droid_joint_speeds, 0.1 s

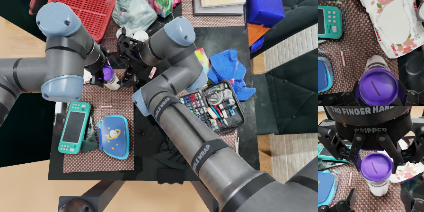R joints -54 -123 -96 -27 128 -46, 560 139 135, -10 69 -71, 99 5 -9, 80. L joints -89 -104 -103 -63 90 -84, 557 189 136, 0 0 -100, 100 -9 0, 67. Camera 330 -17 755, 17 0 -99, 0 -100 0

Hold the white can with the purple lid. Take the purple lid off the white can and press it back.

[0.04, 0.06, -0.04, 0.01, -0.11, 0.11, 0.56, 0.00, 0.00, 0.00, 0.00, 0.00, 0.00, 0.70]
